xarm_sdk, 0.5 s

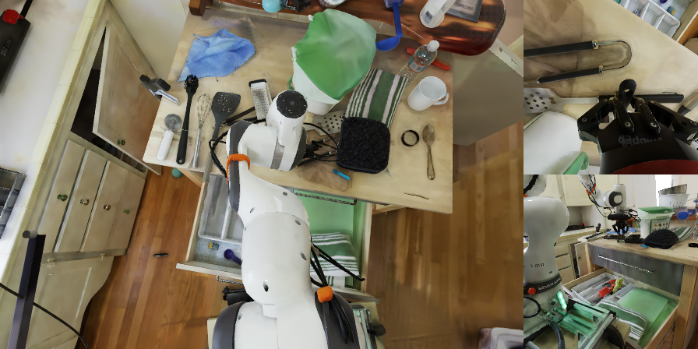R 670 24 33, 13 7 -99, -12 99 5, 28. Camera 342 88 914, 23 -2 -97, -9 -100 0
arm.set_servo_cartesian([670.1, 23.9, 33.0, 176.9, 8.1, -173.3])
arm.set_gripper_position(275)

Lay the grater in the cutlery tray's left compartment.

arm.set_servo_cartesian([665.1, 25.2, 44.4, 176.9, 7.7, -173.4])
arm.set_gripper_position(0)
